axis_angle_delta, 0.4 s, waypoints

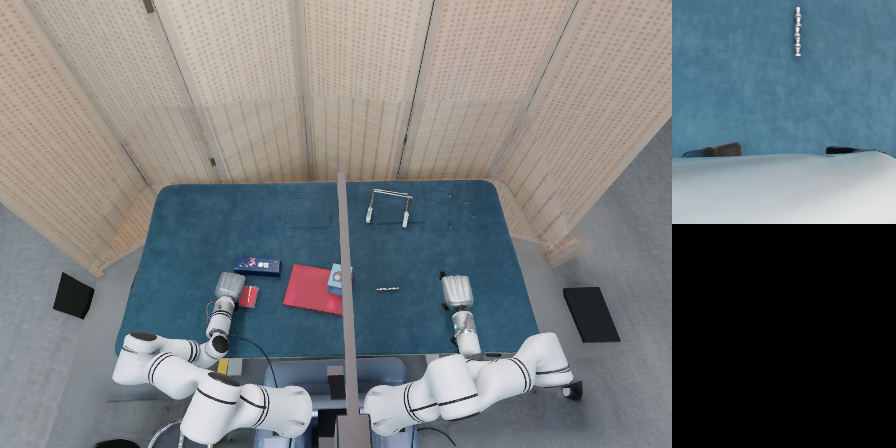R 355 -364 111, 30 31 -90, 94 3 33, 74, tips -21 81 128, -36 146 138, -34 87 88, -48 86 75, -63 84 62. L 388 314 36, -4 -17 -98, 99 -17 -1, 96, tips 13 76 132, 27 163 136, 35 91 91, 42 91 65, 60 93 55. Camera -105 12 1300, 52 -3 -85, -3 -100 1

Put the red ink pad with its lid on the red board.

right position: 0.5 1.6 -0.7; rotation: 0.04 0.99 -0.11 1.3; gripper: 7.2
left position: 0.9 0.6 0.2; rotation: 0.40 -0.88 -0.27 0.4; gripper: 10.2; thumb: 0.0 0.0 0.0; index: 0.0 -0.1 0.0
